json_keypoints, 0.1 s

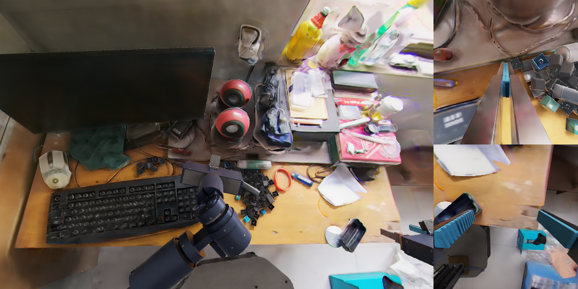R 301 -441 79, 29 -1 -96, -1 -100 1, 91. L 567 84 13, 50 -17 -85, -31 -95 1, 0. Camera 386 182 735, 32 -15 -93, -12 -99 12
{"right": {"points": [266.7, -439.1, 193.8, 301.6, -385.1, 78.1, 300.8, -496.5, 79.5]}, "left": {"points": [507.1, 104.5, 115.2, 564.1, 75.0, 13.3, 570.2, 94.0, 13.2]}}

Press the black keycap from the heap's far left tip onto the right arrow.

{"right": {"points": [266.7, -439.2, 193.8, 301.6, -385.3, 78.1, 300.8, -496.6, 79.6]}, "left": {"points": [502.6, 104.1, 114.8, 559.2, 75.9, 12.3, 565.2, 94.9, 12.4]}}
